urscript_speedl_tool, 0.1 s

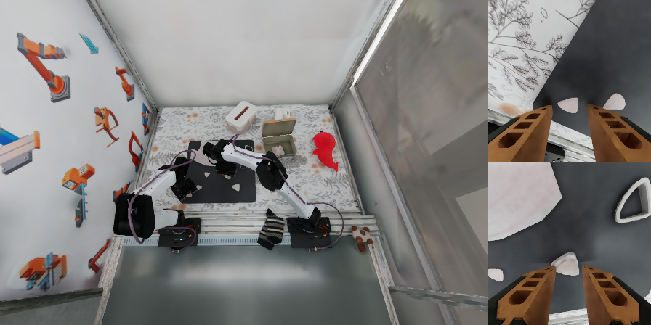R -101 928 438, 4 100 0, 97 -4 -25, 34. L -300 935 331, 0 100 -2, 81 1 59, 45. Camera 954, -1 88 48, 100 2 0

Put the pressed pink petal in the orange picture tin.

speedl(in_tool([0.000, 0.000, 0.000, 0.00, 0.00, 0.00]), a=5) # right
rq_move(167) # right
speedl(in_tool([-0.002, -0.003, 0.002, 0.00, 0.00, 0.00]), a=5) # left
rq_move(138) # left
